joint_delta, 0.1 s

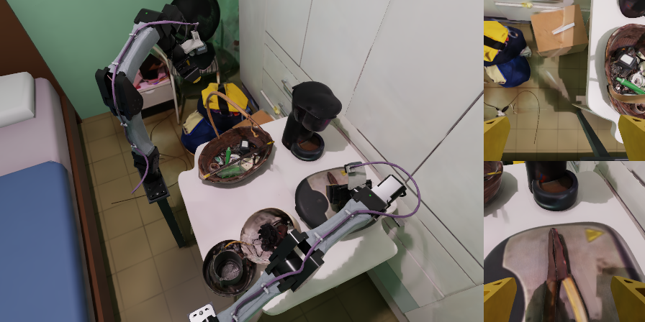R joints 9 146 142 -55 -44 -51, 562 -106 150, 27 75 -61, 95 -31 4, 79. L joints 41 91 108 -87 18 36, 274 483 299, 46 -1 -89, 2 -100 2, 93. Camera 43 -401 959, 26 53 -81, 90 -44 0

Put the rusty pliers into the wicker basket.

R506511502505503490501
